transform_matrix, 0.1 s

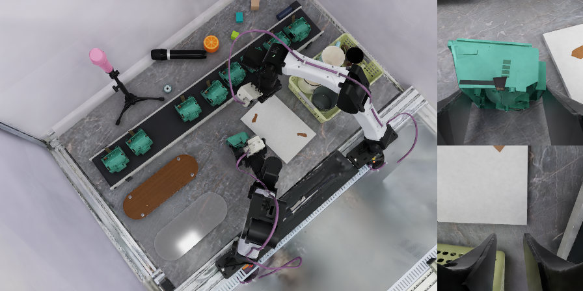R 381 -111 88, -14 26 -95, 99 6 -13, 27. L 299 67 47, 95 -15 -29, -16 -99 -2, 65. Camera 138 300 1402, 15 -12 -98, -62 -78 0
right matrix: -0.023 0.990 -0.136 0.381 0.963 0.059 0.264 -0.111 0.269 -0.125 -0.955 0.088; gripper: 0.027
left matrix: 0.279 -0.159 0.947 0.299 -0.063 -0.987 -0.147 0.067 0.958 -0.019 -0.286 0.047; gripper: 0.065

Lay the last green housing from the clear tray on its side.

right matrix: -0.220 0.966 -0.139 0.379 0.913 0.254 0.318 -0.099 0.342 -0.057 -0.938 0.099; gripper: 0.026
left matrix: 0.279 -0.165 0.946 0.299 -0.062 -0.986 -0.154 0.064 0.958 -0.015 -0.286 0.047; gripper: 0.045
